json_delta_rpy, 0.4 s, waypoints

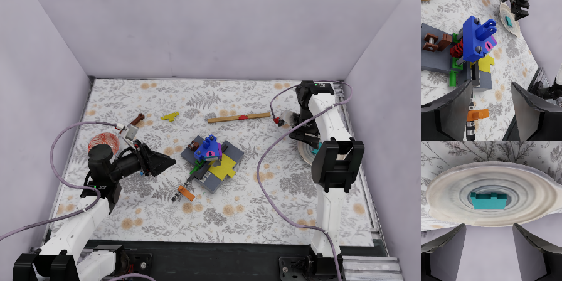R 440 -373 68, -12 -25 -96, 92 -39 -1, 60. L 300 154 187, 57 -80 -18, -49 -51 71, 51. Camera -5 10 909, 46 2 -89, 2 -100 0

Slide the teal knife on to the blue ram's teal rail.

{"right": {"position": {"x": -3.6, "y": -6.1, "z": -41.9}, "rotation": {"roll": 0.5, "pitch": -0.5, "yaw": 0.0}, "grip": 0.70}}
